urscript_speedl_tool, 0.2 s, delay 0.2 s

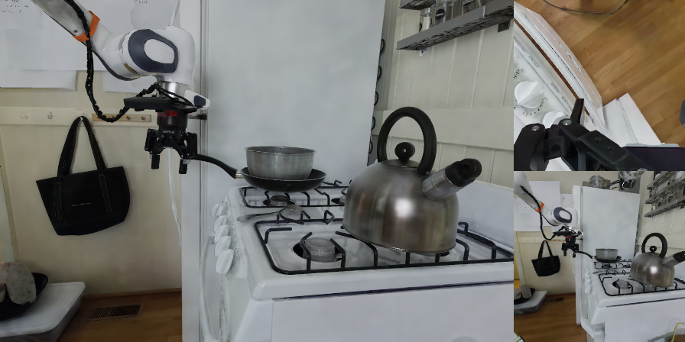R -221 138 718, -7 99 -9, -89 -2 45, 88. Camera 251, 1 17 98, 100 -4 0

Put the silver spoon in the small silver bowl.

speedl(in_tool([-0.061, -0.212, -0.060, 0.01, -0.08, 0.49]), a=5)
rq_move(23)
